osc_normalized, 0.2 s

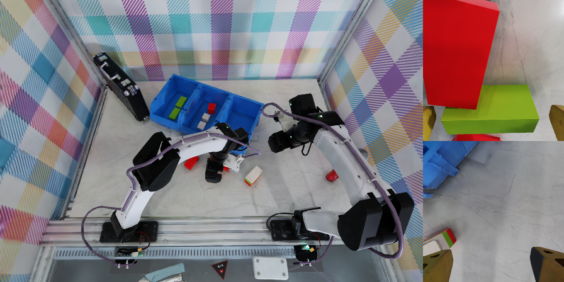R 275 -251 166, 31 11 -95, 34 -94 1, 65. L 241 3 29, 1 20 -98, -99 12 1, 93. Camera -109 -2 852, 50 1 -87, -1 -100 -1

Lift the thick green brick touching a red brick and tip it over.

[0.000, 0.000, 0.000, 0.000, 0.000, 0.000, -0.38, -0.003, 0.007, -0.002, 0.001, 0.010, 0.000, -0.84]
